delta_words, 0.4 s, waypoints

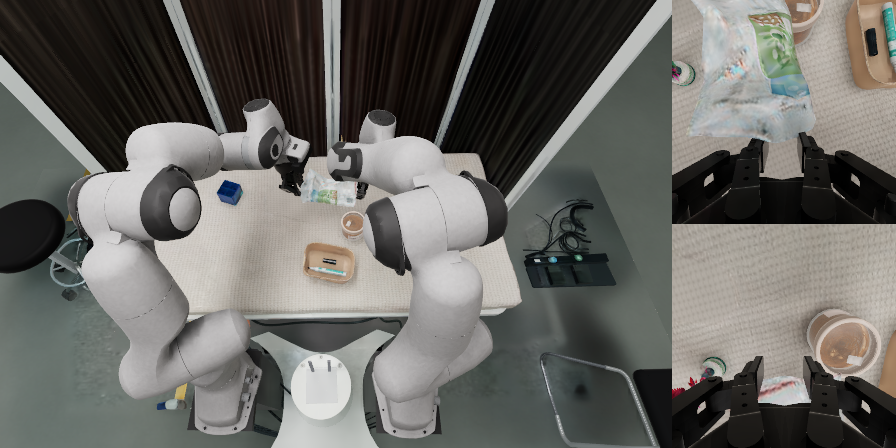R 91 991 676, -9 100 1, -18 0 -98, 36. L -111 978 675, 26 96 -11, -32 -2 -95, 27. Camera 1130, 1 87 48, 100 -1 0

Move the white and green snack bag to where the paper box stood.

R right 58 up 10 near 7 ccw 2 tipright 1 close 1 L right 92 up 8 away 3 ccw 1 tipright 3 open 1
